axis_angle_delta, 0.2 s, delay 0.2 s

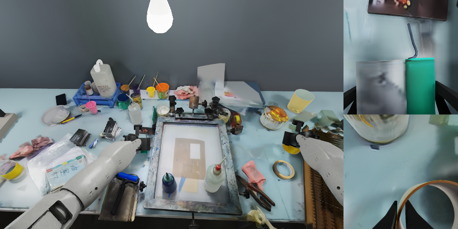R 683 -572 88, 55 -19 -81, -33 -95 0, 10. L 678 252 54, 48 -1 -88, -1 -100 1, 83. Base. Camera 156 59 898, 67 1 -74, 0 -100 -2

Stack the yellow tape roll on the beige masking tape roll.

right position: -0.2 -0.2 0.0; rotation: -0.13 0.92 -0.36 0.3; gripper: 0.0
left position: 0.0 0.0 0.0; rotation: -0.10 0.93 0.36 0.1; gripper: 4.2
base: 0.0 0.0 0.0
